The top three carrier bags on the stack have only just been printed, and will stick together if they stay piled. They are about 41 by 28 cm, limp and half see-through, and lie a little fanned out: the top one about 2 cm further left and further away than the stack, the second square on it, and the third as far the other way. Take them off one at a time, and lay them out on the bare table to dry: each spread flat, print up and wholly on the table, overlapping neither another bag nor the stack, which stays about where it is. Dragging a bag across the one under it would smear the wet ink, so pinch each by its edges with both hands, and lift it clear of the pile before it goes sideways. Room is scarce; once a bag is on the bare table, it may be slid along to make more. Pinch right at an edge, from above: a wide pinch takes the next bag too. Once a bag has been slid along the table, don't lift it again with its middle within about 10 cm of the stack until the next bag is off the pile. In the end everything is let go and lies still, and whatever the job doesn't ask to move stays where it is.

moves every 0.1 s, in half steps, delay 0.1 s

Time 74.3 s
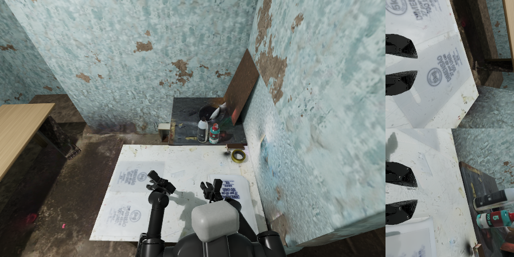C548 R529800389477555580594534504024e594774269 L423800386434565539551501586024e449774281

R652554464503520508500e495484363
R671558444503520499500e496472364
R681558424500516489500e496458366
R684558404497512481500e495446372
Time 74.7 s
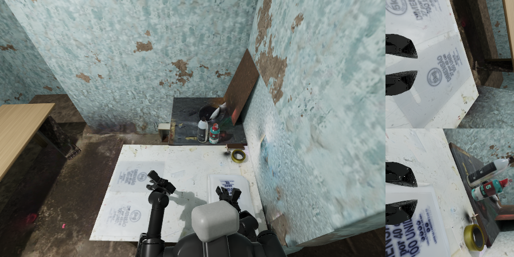C548 R560810380486551585594534495024e594770243 L423800386434565539551501586024e449774281

R676550390495508476500e497438379
R661542379492502473500e496430390
R644532374490498472500e495426403
R628522376487494473500e496426416
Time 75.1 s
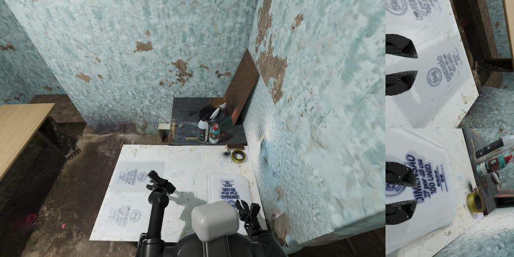C548 R593818357497556583598517493024e593758222 L423800386434565539551501586024e449774281

R604516386484492476500e496432433
R583506407485494479500e496442448
R558502429489494485500e496456464
R533500457493496491500e499472478
